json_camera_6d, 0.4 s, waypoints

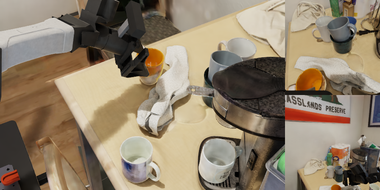R 0 -87 956, 81 19 55, 16 84 -52, 74. Camera 805, 0 -67 -74
{"arm": {"position": [0.000, -0.087, 0.956], "rotation": [0.559, -0.514, -0.650, 0.161, 0.837, -0.523], "gripper": 0.074}}

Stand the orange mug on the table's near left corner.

{"arm": {"position": [0.006, -0.102, 1.009], "rotation": [0.532, -0.573, -0.624, 0.139, 0.785, -0.603], "gripper": 0.074}}
